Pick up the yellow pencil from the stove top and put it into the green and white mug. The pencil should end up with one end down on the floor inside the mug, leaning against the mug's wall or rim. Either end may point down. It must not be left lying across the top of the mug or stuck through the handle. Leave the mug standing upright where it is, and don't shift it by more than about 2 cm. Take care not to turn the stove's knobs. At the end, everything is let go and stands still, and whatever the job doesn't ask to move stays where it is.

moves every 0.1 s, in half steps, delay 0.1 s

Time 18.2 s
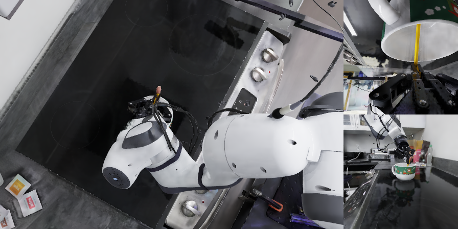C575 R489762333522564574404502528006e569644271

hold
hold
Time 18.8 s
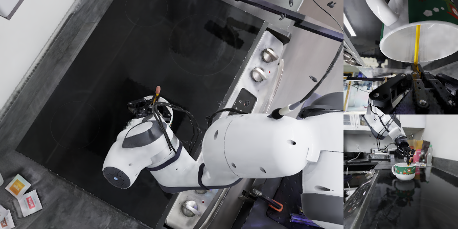C575 R489763333522564573404501527006e569645271

R504500498500500500540
R503498496500500500540
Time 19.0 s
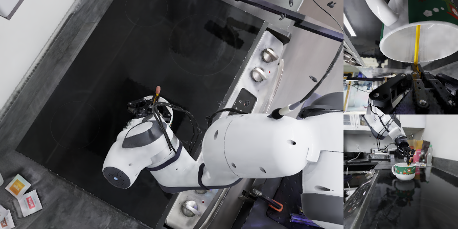C575 R489763333522564573404501527007e569645271

R498482483500500500540
R495466469500500500540
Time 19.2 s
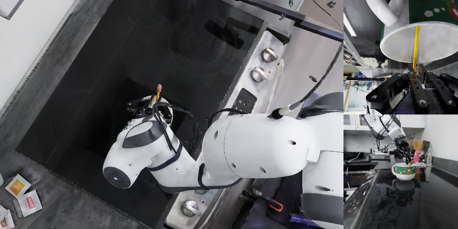C575 R489763333522564573404502527022e569645270

R490436456500500500540
R490408448500502500540
